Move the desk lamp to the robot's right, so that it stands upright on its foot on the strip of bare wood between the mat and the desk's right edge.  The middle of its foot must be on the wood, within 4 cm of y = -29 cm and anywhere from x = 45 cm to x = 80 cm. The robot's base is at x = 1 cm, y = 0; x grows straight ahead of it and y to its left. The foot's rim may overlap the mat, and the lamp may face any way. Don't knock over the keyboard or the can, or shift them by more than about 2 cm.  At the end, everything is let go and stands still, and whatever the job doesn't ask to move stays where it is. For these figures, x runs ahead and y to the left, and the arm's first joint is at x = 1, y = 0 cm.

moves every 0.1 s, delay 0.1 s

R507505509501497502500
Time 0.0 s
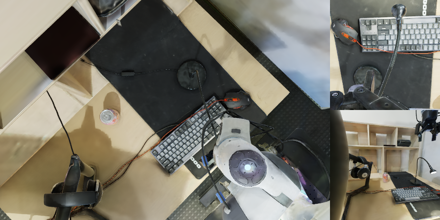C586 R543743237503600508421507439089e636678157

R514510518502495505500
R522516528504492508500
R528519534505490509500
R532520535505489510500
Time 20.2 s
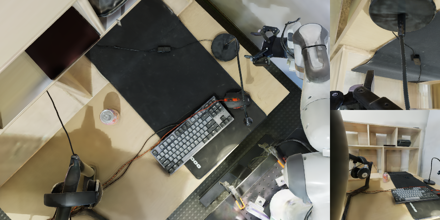C586 R580813331427564524472504404089e603701222

R500500503
R500500503
R500500502
hold
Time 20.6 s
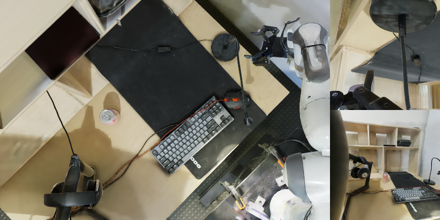C586 R580813332427565524472504404089e603701222

hold
hold
hold
hold
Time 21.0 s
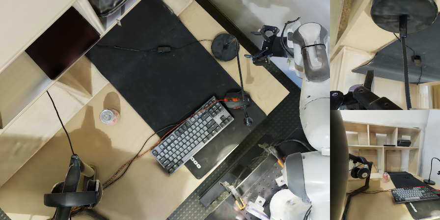C586 R580813332428565524472504404089e603701222

hold
hold
hold
hold
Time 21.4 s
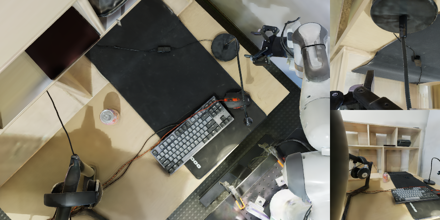C586 R580813332428565524472504404089e603701222

hold
hold
hold
hold
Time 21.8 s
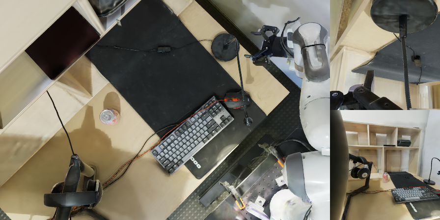C586 R580813332428565524472504404089e603701222

done
